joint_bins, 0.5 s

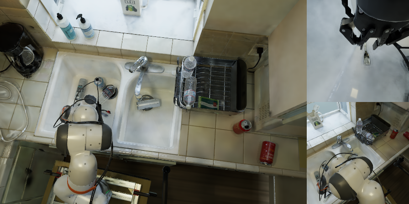R joints -14 33 33 -139 14 156 -105, 365 232 -195, -31 34 -89, 92 33 -20, 44. Camera 175 -305 1289, 29 6 -96, 21 -98 0

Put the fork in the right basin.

131 135 127 126 130 140 132 127
